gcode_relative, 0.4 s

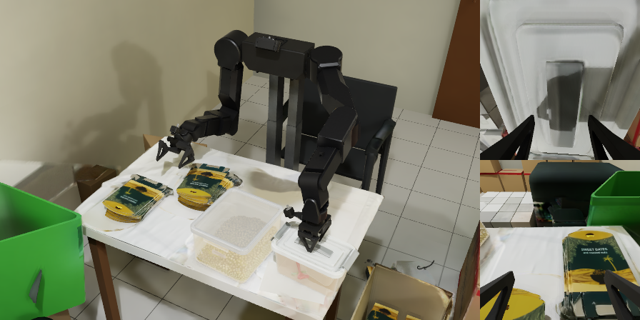R 445 -237 169, 93 -1 -37, -1 -100 1, 99. L 577 404 144, 5 7 -100, -99 9 -5, 59. Camera 1718 748 1263, -73 -39 -56, -47 88 0

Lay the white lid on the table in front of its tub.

T2 G91 G1 X0.1 Y-0.3 Z0.5 A0.0 B0.0 C0.0 S60.4
